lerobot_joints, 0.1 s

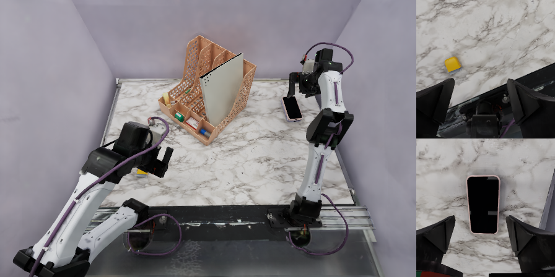R joints -13 144 147 -64 -10 -13, 553 -408 112, 49 6 -87, 5 -100 -4, 85. L joints -25 49 58 -65 0 0, 169 227 194, 50 -24 -83, -44 -90 0, 85. Camera -110 44 851, 49 -1 -87, -1 -100 0
{"right_j1.pos": -12.9, "right_j2.pos": 144.3, "right_j3.pos": 147.5, "right_j4.pos": -64.3, "right_j5.pos": -10.0, "right_j6.pos": -12.8, "right_grip.pos": 100, "left_j1.pos": -25.5, "left_j2.pos": 48.7, "left_j3.pos": 58.1, "left_j4.pos": -65.0, "left_j5.pos": 0.4, "left_j6.pos": 0.5, "left_grip.pos": 100}

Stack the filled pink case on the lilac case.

{"done": true}
